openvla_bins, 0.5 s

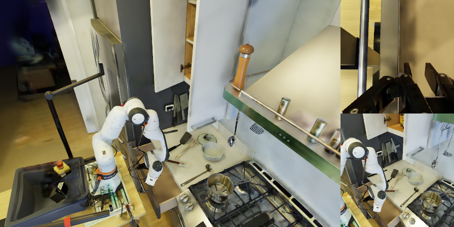R -156 523 1585, -22 53 82, 89 -24 39, 27. Camera 1290, 0 -81 -59

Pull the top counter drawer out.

115 132 123 129 127 128 78
